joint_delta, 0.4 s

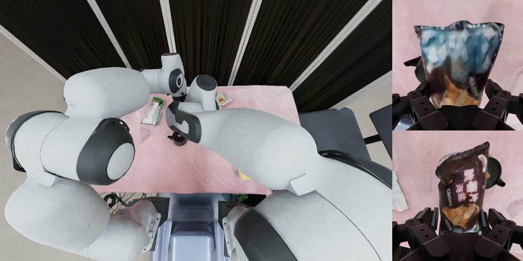R joints 34 9 -4 -131 23 151 110, 494 49 168, 10 26 -96, -59 79 15, 85. L joints -9 25 -6 -107 -11 111 -90, 515 70 128, -39 -13 -91, 57 -81 -12, 77. Camera 142 -28 851, 37 3 -93, 6 -100 -1

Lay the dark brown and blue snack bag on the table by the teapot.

R518484484477498519514500 L499502497506517500485499
